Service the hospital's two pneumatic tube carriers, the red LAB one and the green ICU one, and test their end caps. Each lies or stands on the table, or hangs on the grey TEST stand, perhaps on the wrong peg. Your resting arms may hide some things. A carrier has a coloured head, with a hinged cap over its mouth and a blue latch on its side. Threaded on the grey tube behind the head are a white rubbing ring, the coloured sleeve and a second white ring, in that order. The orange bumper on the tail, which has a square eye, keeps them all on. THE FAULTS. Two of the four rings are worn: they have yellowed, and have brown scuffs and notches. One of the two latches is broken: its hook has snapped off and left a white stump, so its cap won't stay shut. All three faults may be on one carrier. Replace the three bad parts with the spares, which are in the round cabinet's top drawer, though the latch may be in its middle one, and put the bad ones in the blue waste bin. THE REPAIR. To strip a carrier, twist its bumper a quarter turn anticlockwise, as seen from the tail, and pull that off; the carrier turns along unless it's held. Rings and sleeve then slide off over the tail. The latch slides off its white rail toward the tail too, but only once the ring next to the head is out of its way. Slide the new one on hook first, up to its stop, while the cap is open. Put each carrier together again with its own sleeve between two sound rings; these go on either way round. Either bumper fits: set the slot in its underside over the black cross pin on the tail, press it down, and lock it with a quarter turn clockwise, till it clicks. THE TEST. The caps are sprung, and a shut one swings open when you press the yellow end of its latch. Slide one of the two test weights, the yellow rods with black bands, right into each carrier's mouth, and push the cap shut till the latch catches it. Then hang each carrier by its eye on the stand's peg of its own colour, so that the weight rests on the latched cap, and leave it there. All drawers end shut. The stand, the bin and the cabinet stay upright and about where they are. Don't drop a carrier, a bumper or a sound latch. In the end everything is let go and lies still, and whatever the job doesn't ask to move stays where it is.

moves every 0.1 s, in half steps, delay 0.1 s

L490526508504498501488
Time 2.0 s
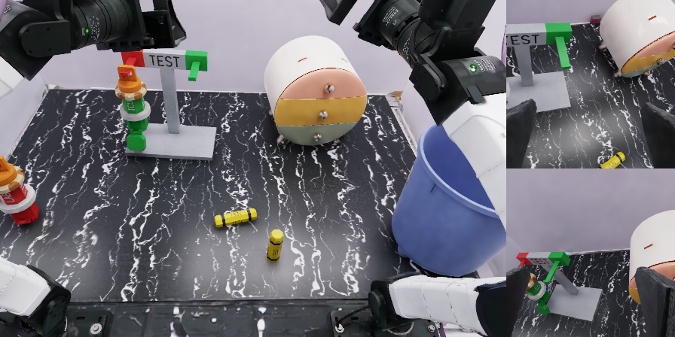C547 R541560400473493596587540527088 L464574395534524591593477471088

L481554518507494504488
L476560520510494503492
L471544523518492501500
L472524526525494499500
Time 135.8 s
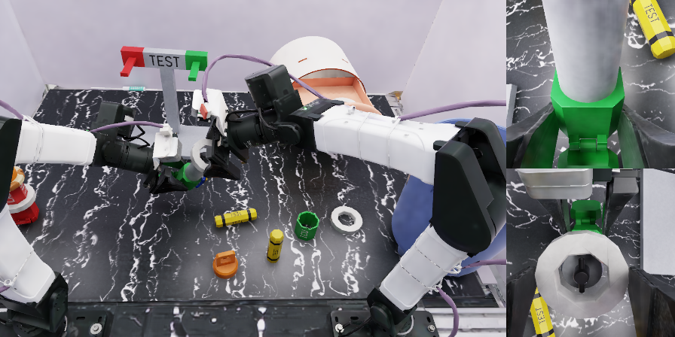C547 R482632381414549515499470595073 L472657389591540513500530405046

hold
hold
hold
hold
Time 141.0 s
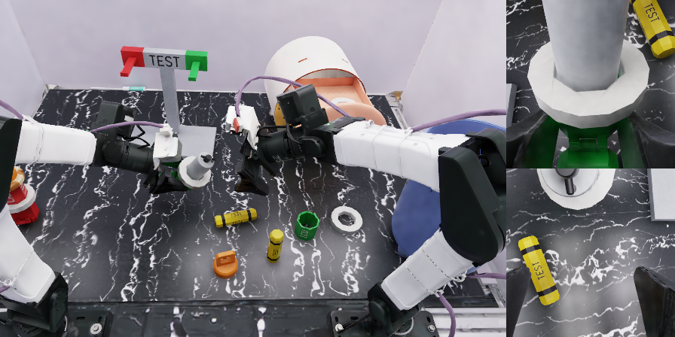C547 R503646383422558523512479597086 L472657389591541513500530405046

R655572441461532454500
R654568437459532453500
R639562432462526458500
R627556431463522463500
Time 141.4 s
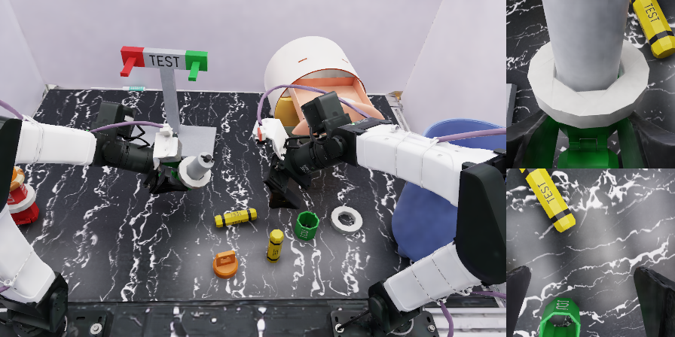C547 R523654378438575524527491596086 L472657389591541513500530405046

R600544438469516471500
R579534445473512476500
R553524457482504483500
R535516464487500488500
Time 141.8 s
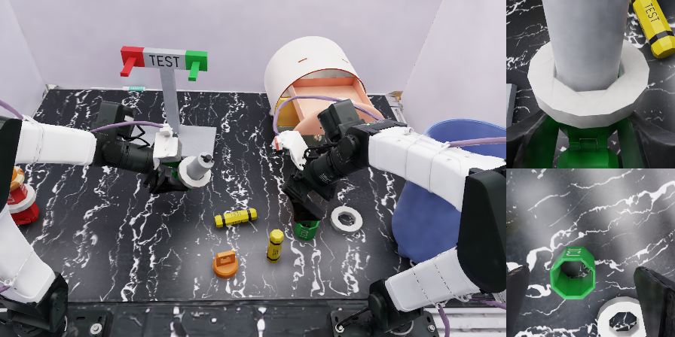C547 R534658373449584520535498594086 L472657389591541513500530405046

R524512471492498492500
R519510476493498494500
R518508478493498496500
R516508480493498496500
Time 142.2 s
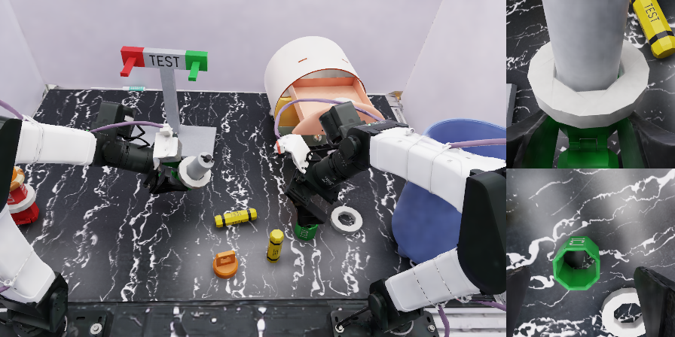C547 R536659372451585519535499594086 L472657389591541513500530405046

R515506481495498496500
R508504486
R504502493
hold
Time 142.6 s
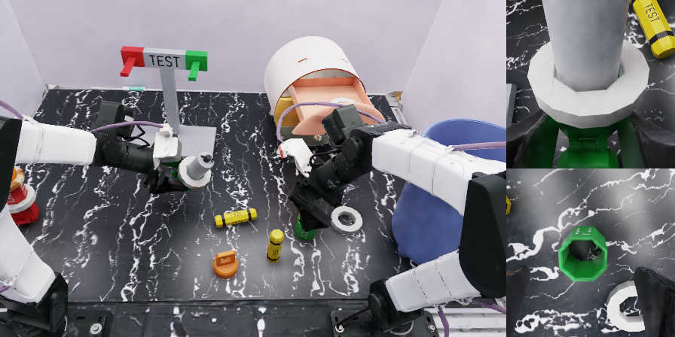C547 R537659369452586517534500594086 L472657389591541513500530405046

hold
hold
hold
R498514501499500502479
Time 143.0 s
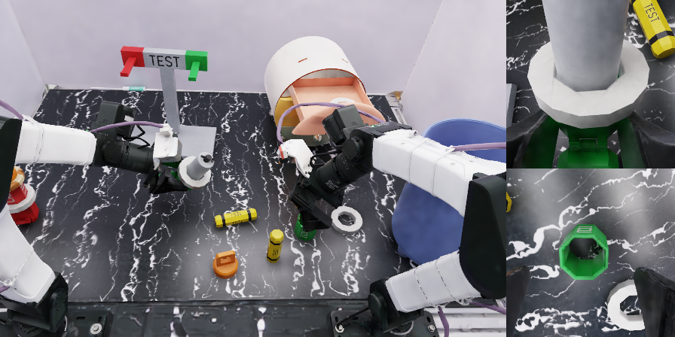C547 R538659369452586517534500594086 L472657389591541513500530405046

R498526501499500502479
R497538503501500502485
R493540511
R491528516505500504500
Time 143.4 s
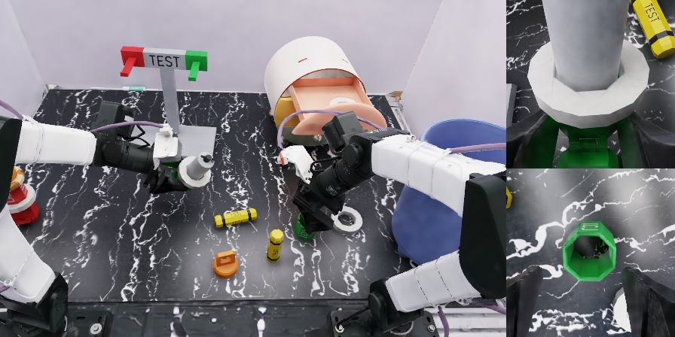C547 R539664367453587515534502594066 L472657389591541513500530405046

R491524518505500504500
R490520520507500504500
R491522516505500504500
R492522514
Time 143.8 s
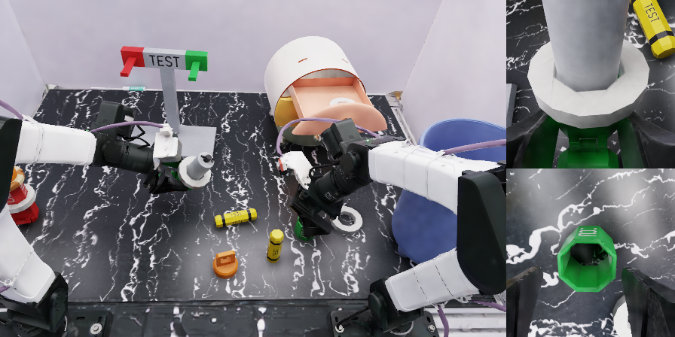C547 R538667368452586516534501594066 L472657389591541513500530405046

R492520514
R492520514
R492520512
R492518512
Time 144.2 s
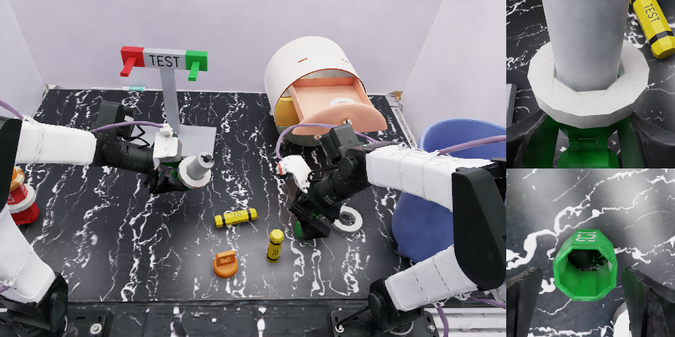C547 R538670368452586516534501594066 L472657389591541513500530405046

R492512512
R492506512
R492504512
R493504511
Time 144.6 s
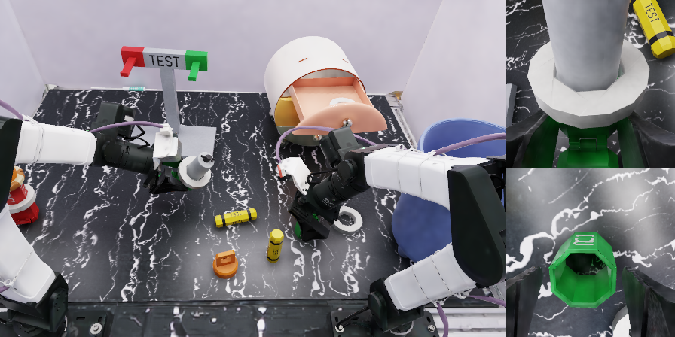C547 R538671369452586517534500594066 L472657389591541513500530405046

R494504507
R495502505
R496500501
hold
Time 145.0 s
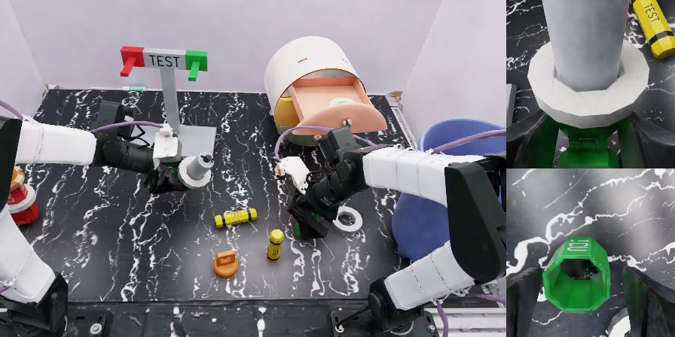C547 R538672370452586518534499594066 L472657389591541513500530405046

hold
hold
hold
R499500498499500502460
R499500498499500502460
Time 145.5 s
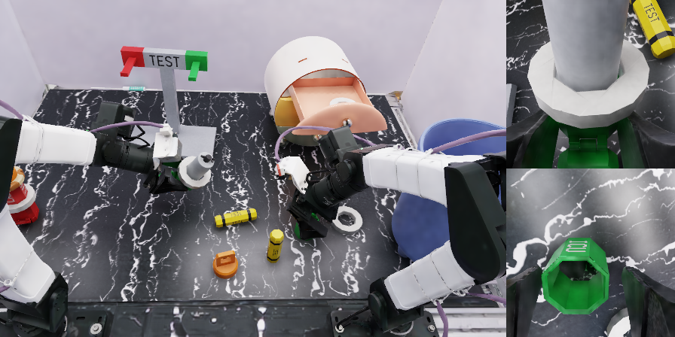C547 R538672370451586518534499594054 L472657389591541513500530405046

R499500498499500502460
R499498498500500500460
R499498498500500500460
R501498498500500500460
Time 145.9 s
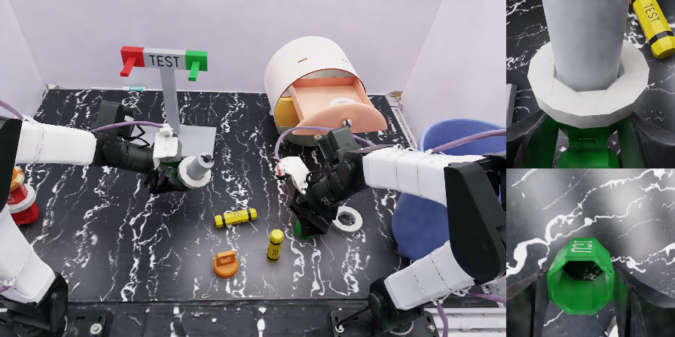C547 R537672370451586518534500594047 L472657389591541513500530405046

R501500498
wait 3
R500464500
R500428500
R484402506505496505490
R465382522512492509490
R433382525520482518490
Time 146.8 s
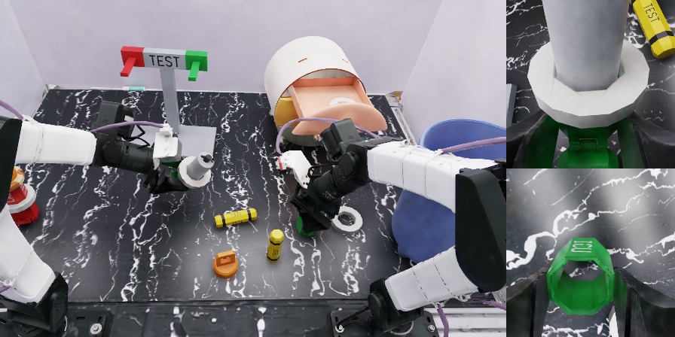C547 R536662371450584520533498594047 L472657389591541513500530405046

R409388521523474523490
R393382518527470528490
R386372521532468534490
R383362524536470537490
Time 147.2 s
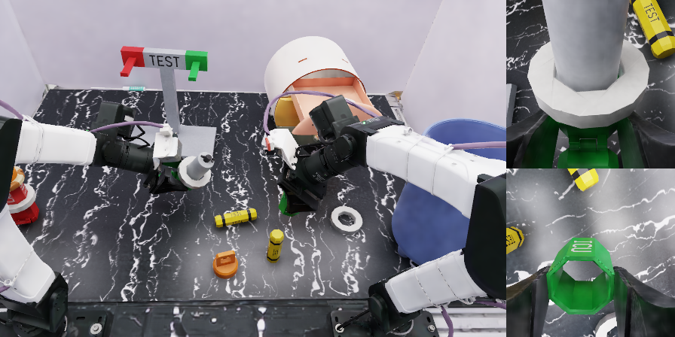C547 R523650372439577518519493598047 L472657389591541513500530405046

R381356525537470539490
R413386524531480531490
R408388525529480531490
R402390525527478530490
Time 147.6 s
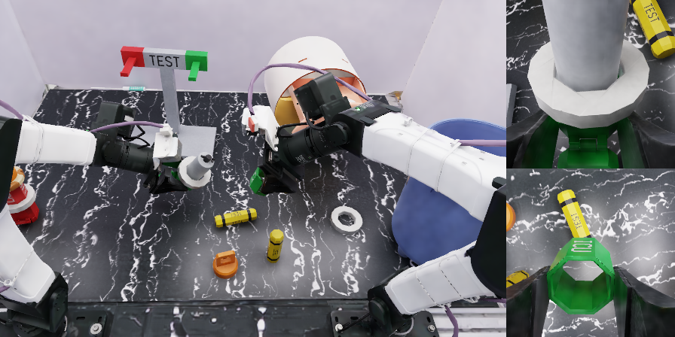C547 R509637373426565518509483598047 L472657389591541513500530405046

R387386525526476532490
R384388528526476532490
R411424530522486527490
R434450528518492519490
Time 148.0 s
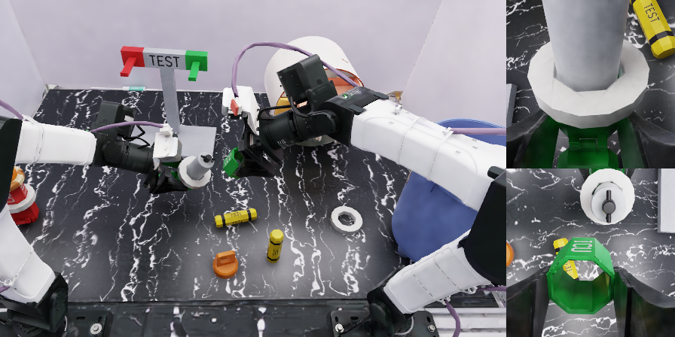C547 R495626374418555513499476597047 L472657389591541513500530405046

R453466527515496514490
R465470523511498511490
R469474523510500509490
R473478522510500509490
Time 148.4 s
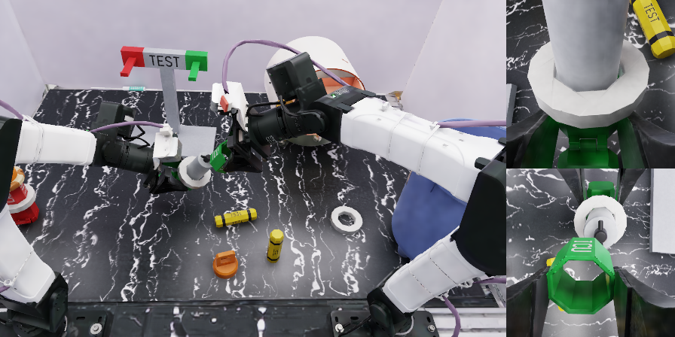C547 R491626376416553513498474597047 L472657389591541513500530405046

R473482522510500509490
R473486522510500509490
R476490520509500507490
R479492517507500504490
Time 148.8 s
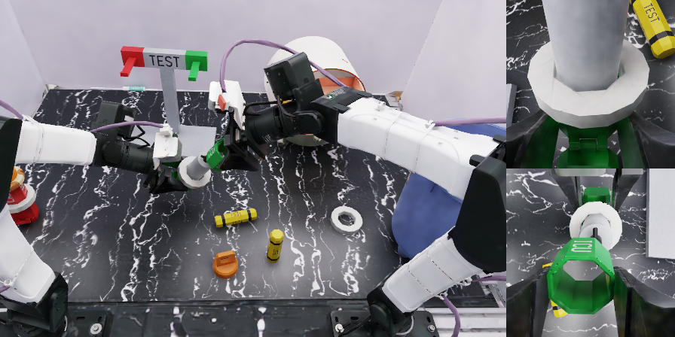C547 R489625377415551513499473596047 L472657389591541513500530405046

R484492514507500504490
R486490513507500504490
R486486513507500504490
R488488513507500504490
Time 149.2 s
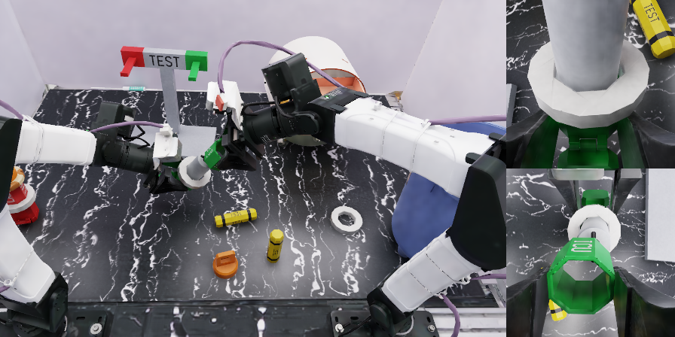C547 R489626377415550513499472596047 L472657389591541513500530405046

R489490511505500504490
R491488510505502504490
R494488507
R496488505
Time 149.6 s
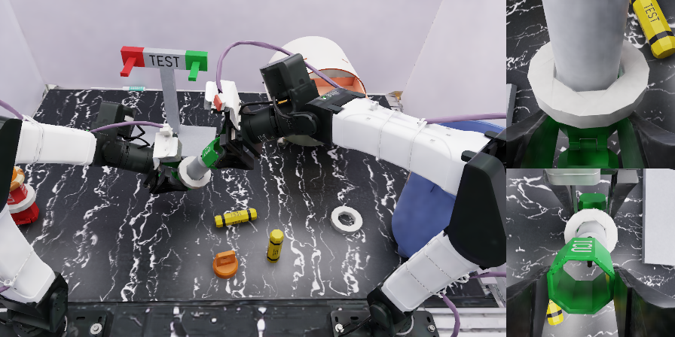C547 R487626378414549513498471596047 L472657389591541513500530405046

R500492506
R503492505
R501494504
R501494502
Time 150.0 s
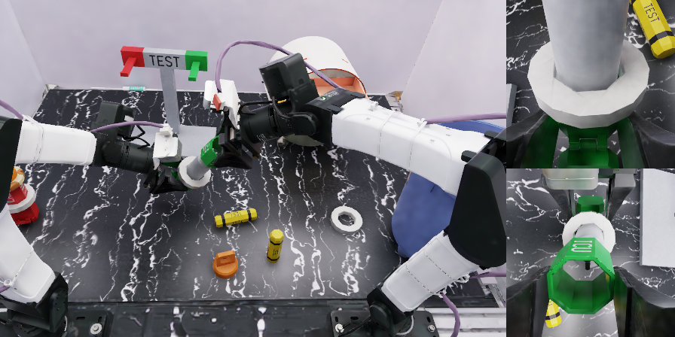C547 R487625378414549514499470595047 L472657389591541513500530405046

R501494502
R501492502
R500492500
R500494500
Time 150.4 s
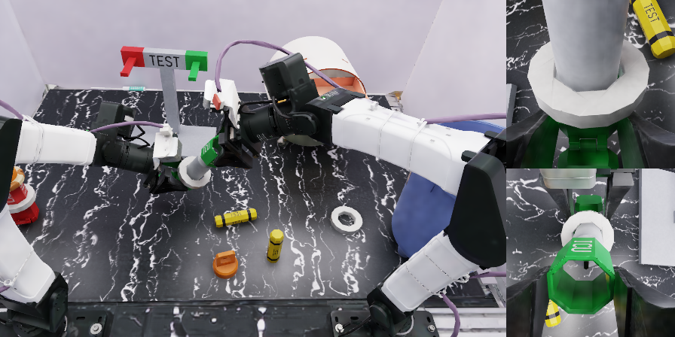C547 R487625379414549515499470595047 L472657389591541513500530405046

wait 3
R498506501499500498490
R493512504498500493490
R493512504498500493490
R491522502496500493490
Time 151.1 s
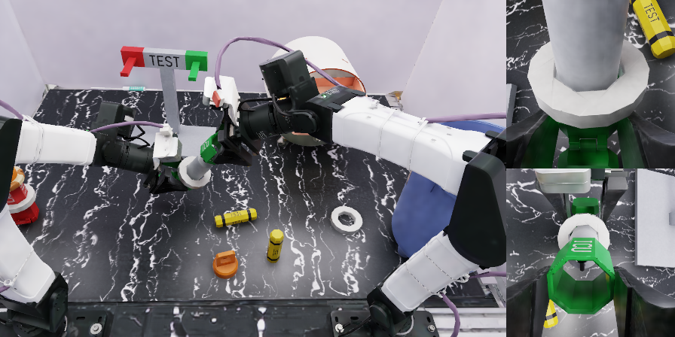C547 R486623380414548516500468595047 L472657389591540513500530405046

R494532498496500493490
R495534496495500495490
R494536498495498495490
R492540500495498495490
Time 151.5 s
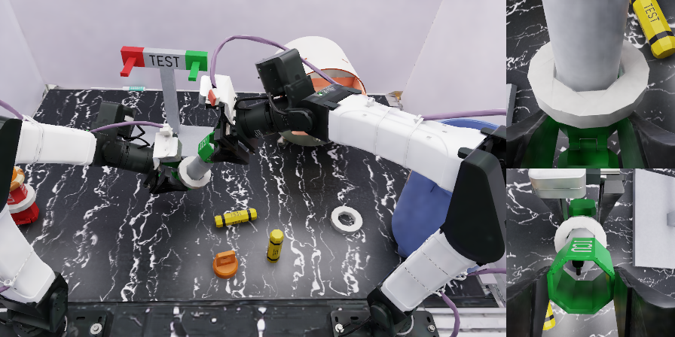C547 R485624380414549516500468595047 L472657389591540513500530405046

R492540500495498495490
R494534498495498496490
R497528497
R497526497
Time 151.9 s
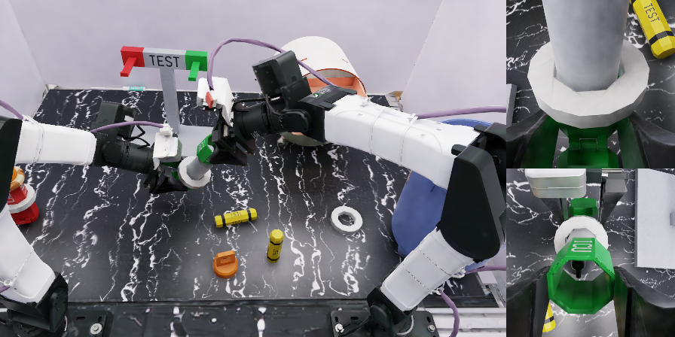C547 R485625381414549516500469595047 L472657389591540513500530405046

R499528496
R499528496
R499528496495500496490
R500526494495500496490
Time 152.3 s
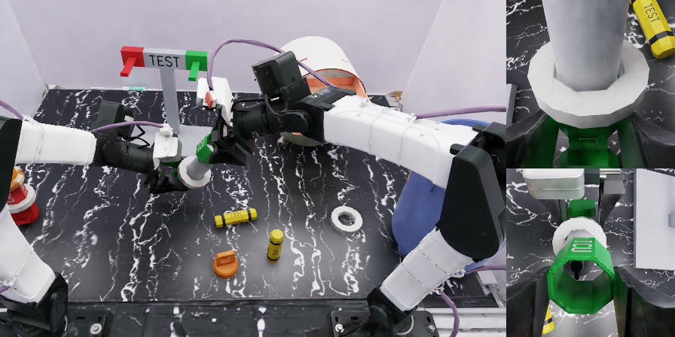C547 R484627381415550516500469595047 L472657389591540513500530405046

R500516494
R501506496
hold
hold
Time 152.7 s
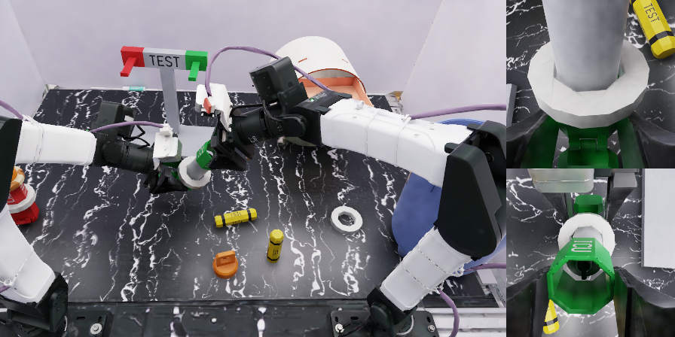C547 R484629380415551515499471596047 L472657389591540513500530405046

hold
R498504501
R495510503
R492514506
R490520508
R485524508
R485528510
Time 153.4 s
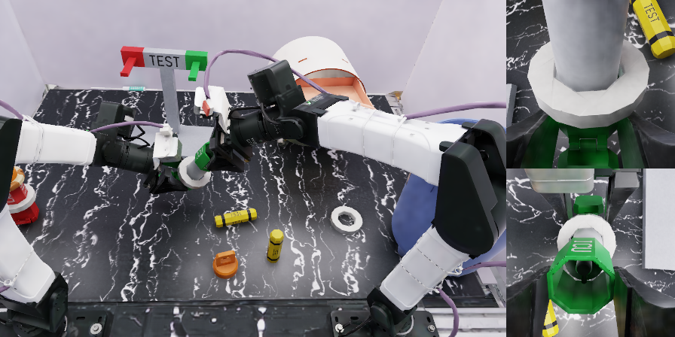C547 R483631381415551514499471596047 L472657389591540513500530405046

R482532512
R480534513
R485524510
R485522508
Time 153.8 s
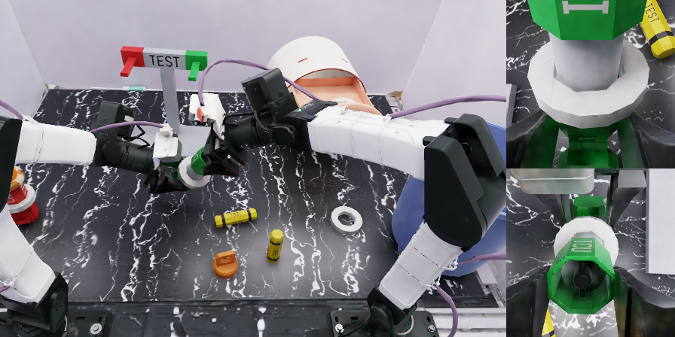C547 R480636382415551514499471596047 L472657389591541513500530405046

R488518507
R488518507
R490516508
R490514508
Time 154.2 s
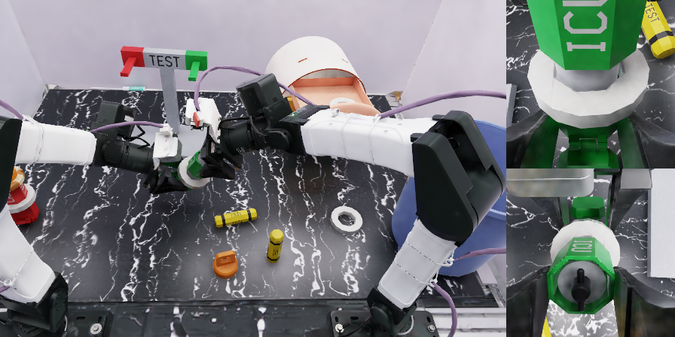C547 R479639383415551514499471596047 L472657389591540513500530405046

R490514508
R490516508
R490516506
R493510504
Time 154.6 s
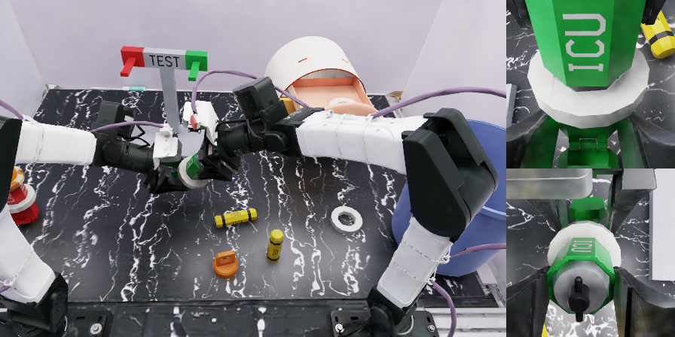C547 R478641384415551514499471596047 L472657389591540513500530405046

R495504503
R497502503
hold
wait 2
R498500501502500501540
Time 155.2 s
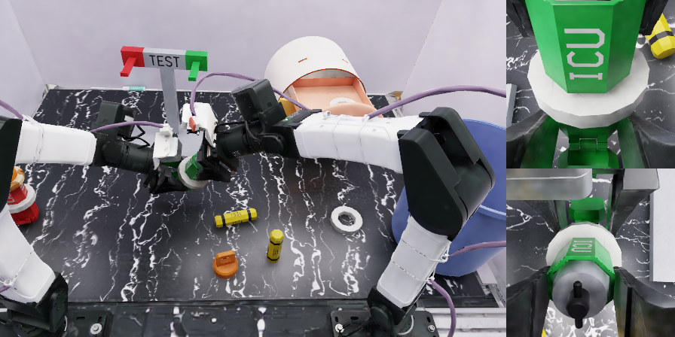C547 R477642384415551515499471596047 L472657389591540513500530405046

R499500502502500501540
R500498500502500501538
hold
R502504499
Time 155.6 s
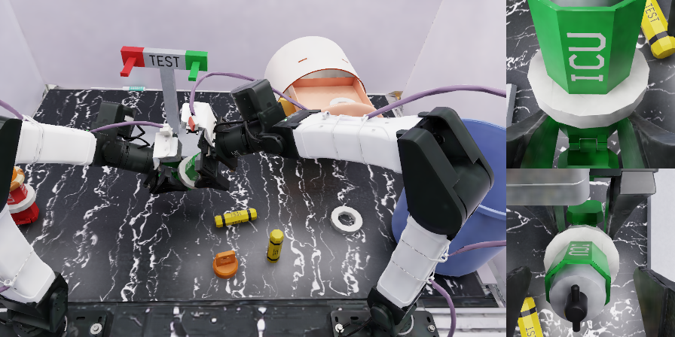C547 R477641384415550515499470595086 L472657389591540513500530405046

R502502499
hold
R518486495
R534470489
R570462488
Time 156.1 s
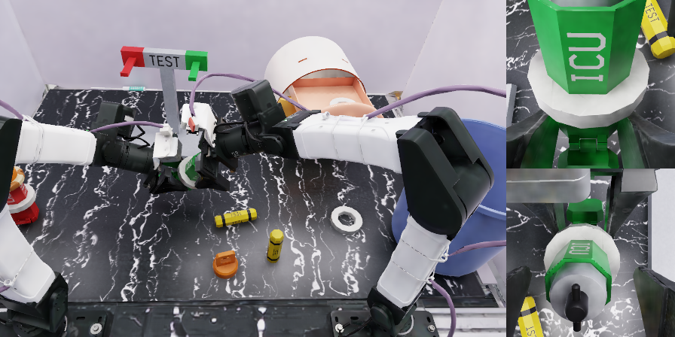C547 R477642384415551515499471596086 L472657389591540513500530405046

R599454486
R626468493494514498500
R632490495485528494500
R630522486472546490500
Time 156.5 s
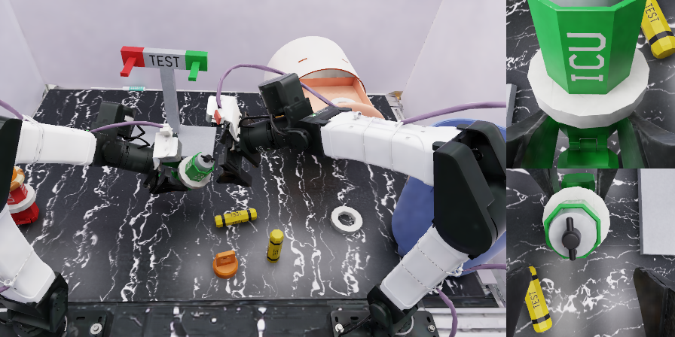C547 R493637384417551522507471595086 L472657389591540513500530405046

R628538485464560488500
R633548485461576489500
R636548488461584489500
R637550486465590492500
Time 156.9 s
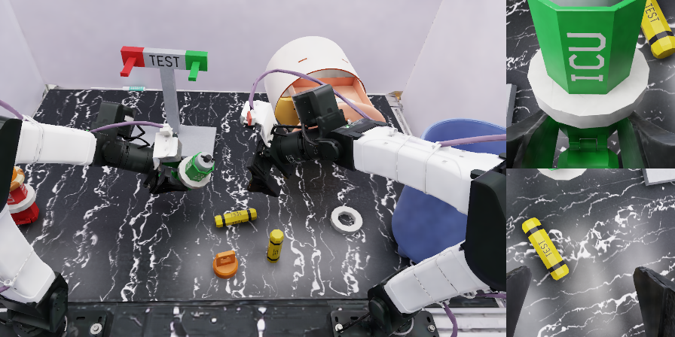C547 R511643382428559537535484592086 L472657389591540513500530405046

R637550486466592495500
R633554485468594495500
R631554484468596497500
R626552485471596498500
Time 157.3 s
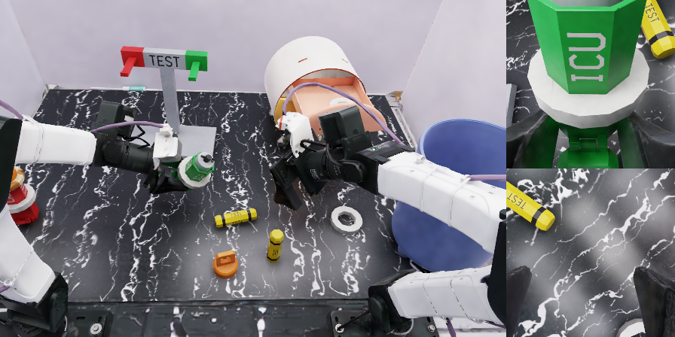C547 R530651379450567554570495571086 L472657389591540513500530405046

R625552484471596498500
R622548488473598499500
R617544489476598498500
R614538494476598498500
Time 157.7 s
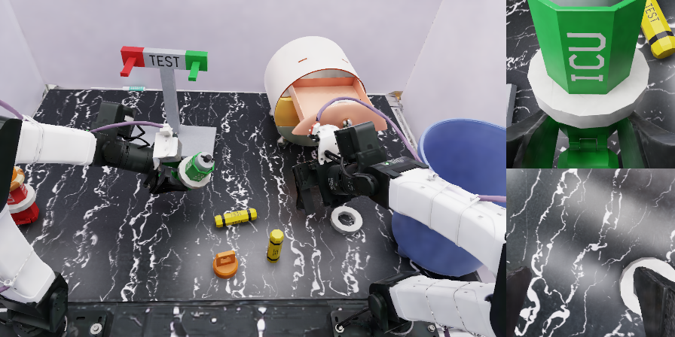C547 R546659378476575562594501535086 L472657389591540513500530405046

R609534497476596496500
R597530502478588496500
R586524505479578494500
R565508512487562494500
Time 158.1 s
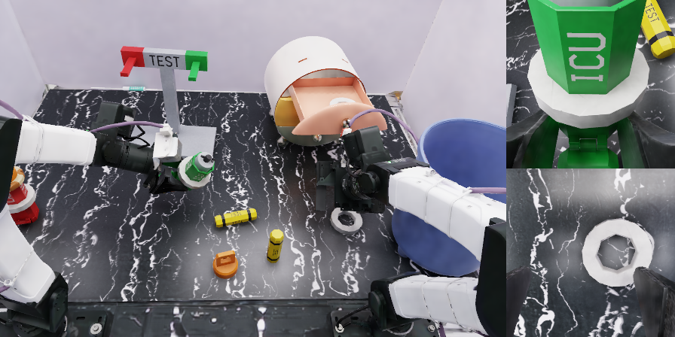C547 R559666377503583556600501494086 L472657389591540513500530405046

R553492519493550494500
R536482518499534496500
R525480513501522496500
R518480509501514496500
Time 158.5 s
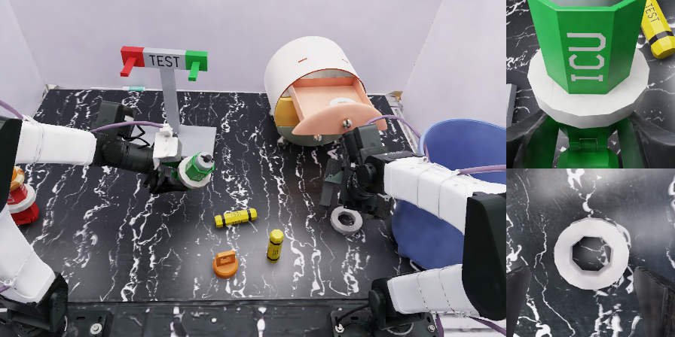C547 R563667379513584552597499477086 L472657389591540513500530405046

R517482507499510496500
R514482508499510496500
R514482508501508496500
R513484506501506498500
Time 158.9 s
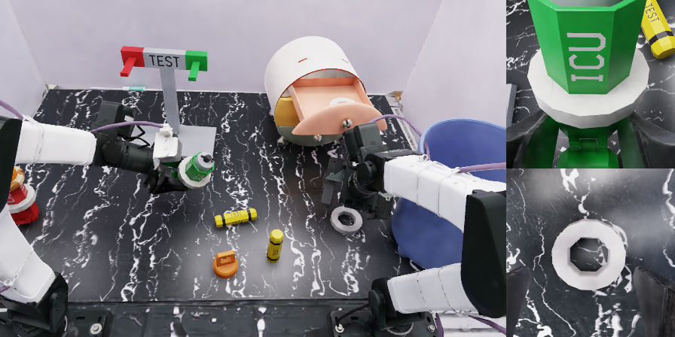C547 R564666379515584552597499474086 L472657389591540513500530405046

R510492501
R507496498
hold
hold
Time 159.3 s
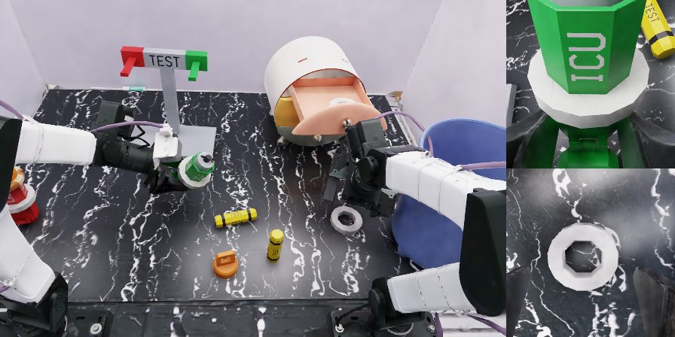C547 R566665379517585551596498472086 L472657389591540513500530405046

R498496501
R497496503
R499496504
R499498502
hold
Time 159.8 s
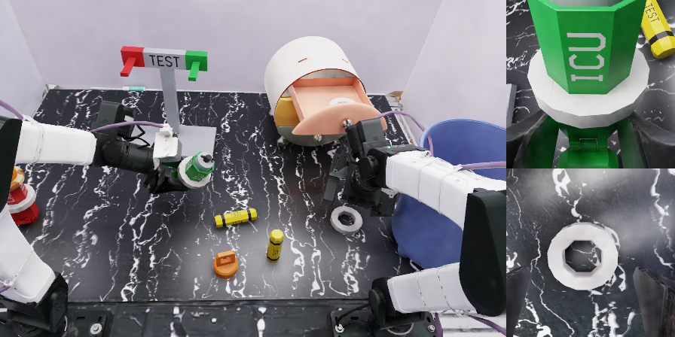C547 R566665379517585551596498472086 L472657389591540513500530405046

hold
R498512501
R498524501
R498538501
R499550498
R500550492
R500548492
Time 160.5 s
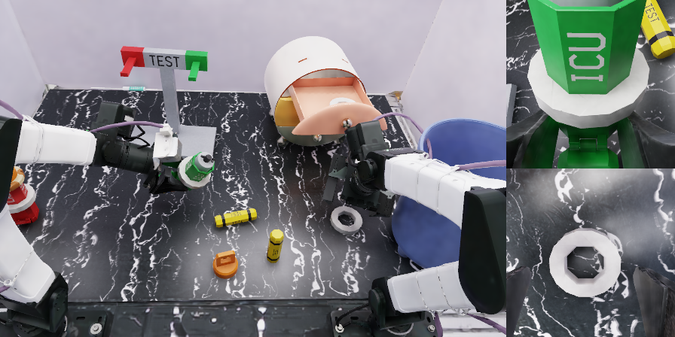C547 R565668380516584552596498472086 L472657389591540513500530405046

R499542496
R500544494
R500544492
R500540492
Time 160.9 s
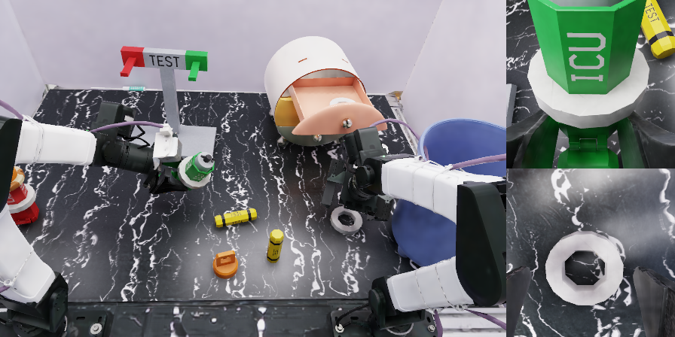C547 R565671381516584552596499472086 L472657389591540513500530405046

R500540492
R499542489
R499538487
R499532487
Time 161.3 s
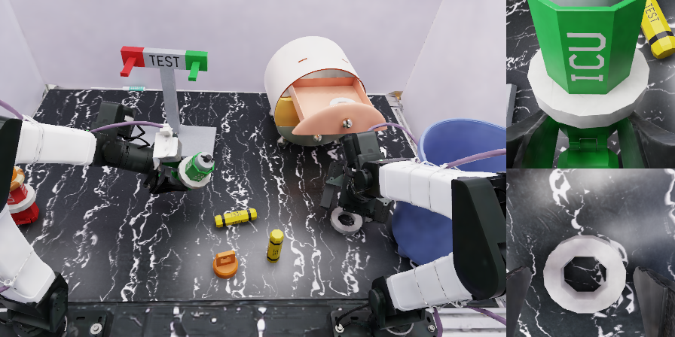C547 R565673381516584552596499472086 L472657389591540513500530405046

R499526489
R499526487
R499522487
R500512492
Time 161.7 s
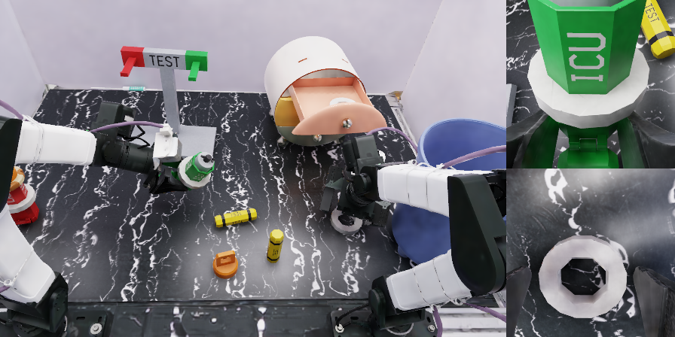C547 R566676380516584551596498472086 L472657389591540513500530405046

hold
hold
hold
hold
